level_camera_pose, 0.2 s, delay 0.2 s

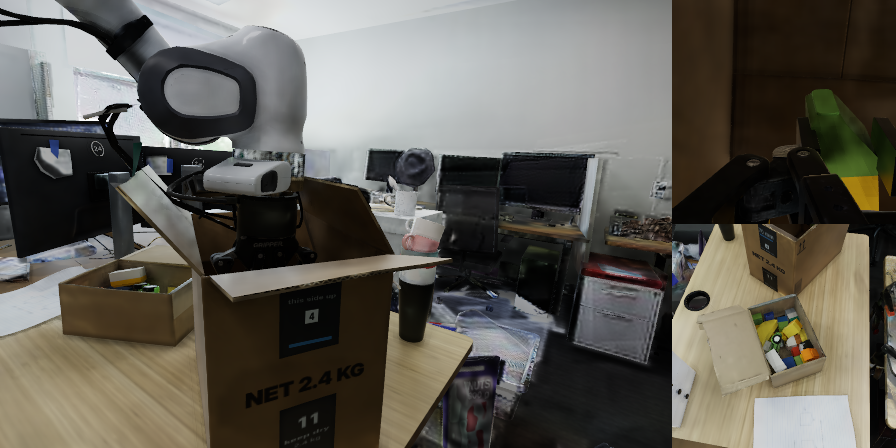R -85 220 436, -2 100 -1, 88 2 47, 32. Camera 382, 1 20 98, 100 -5 0
R479555359498600499588502547032

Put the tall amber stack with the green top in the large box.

R487569360508600503594491532000
